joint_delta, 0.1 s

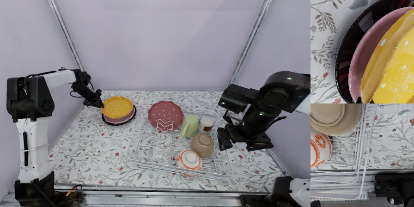R joints 46 74 72 -89 -1 46, 131 -262 190, -1 -1 -100, -1 -100 1, 94. L joints 3 131 113 -69 25 -6, 462 358 90, 9 -42 -90, 13 -89 43, 5. Camera -93 8 579, 77 2 -64, 2 -100 -1

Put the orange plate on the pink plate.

L500501474510559488495
